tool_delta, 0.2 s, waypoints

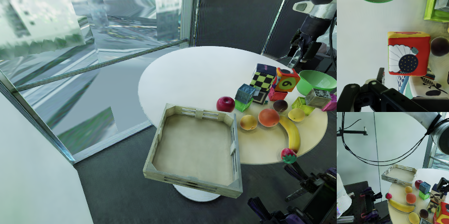R 509 333 607, -1 100 0, -19 -1 -98, 88. Camera 518, 0 72 69, 100 0 0

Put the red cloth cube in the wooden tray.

R504499505500500500500
